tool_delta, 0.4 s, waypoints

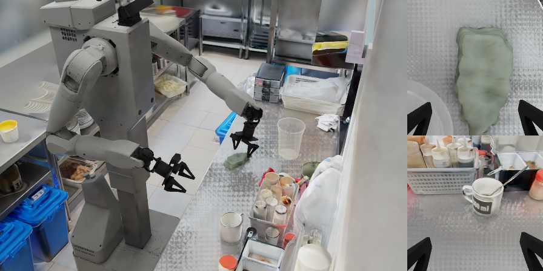R -65 1121 1286, 87 36 -35, -37 0 -93, 89. L 194 1242 1670, -25 94 -22, -64 1 77, 90. Camera 1302, 0 56 83, 100 0 0

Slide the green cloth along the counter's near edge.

R498500500500500500499 L499504538498501501500
